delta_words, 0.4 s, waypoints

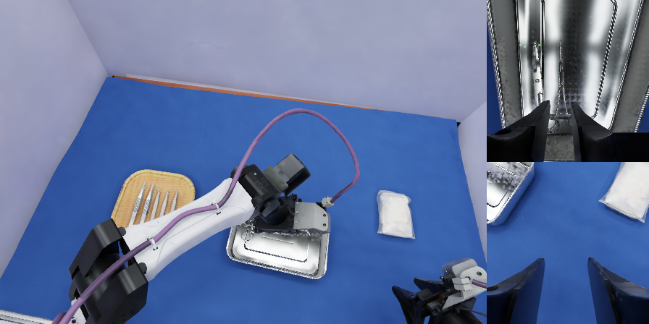R 326 607 38, -26 54 80, 95 0 31, 44. L 73 684 178, 39 92 -8, -15 -2 -99, 21. Camera 749, 0 89 45, 100 0 0

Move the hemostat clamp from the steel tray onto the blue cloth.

R right 0 tipaway 0 close 1 L left 2 down 44 near 1 ccw 1 tipright 1 open 1
